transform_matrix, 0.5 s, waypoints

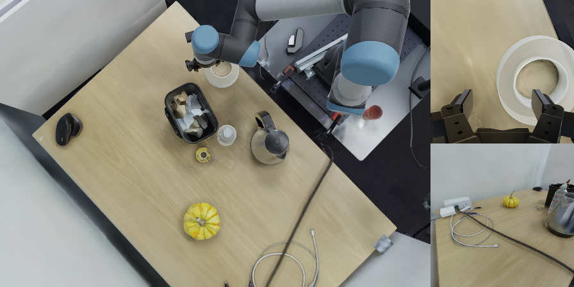R 358 -339 94, 0 0 -100, -87 49 -1, 62. Camera 598 -60 1476, -5 -5 -100, -70 71 0
matrix: -0.487 -0.873 0.004 0.358 -0.873 0.487 -0.005 -0.339 0.002 -0.006 -1.000 0.094; gripper: 0.062

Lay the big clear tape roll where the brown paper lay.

matrix: -0.494 -0.870 -0.001 0.356 -0.870 0.494 0.001 -0.337 0.000 0.002 -1.000 0.071
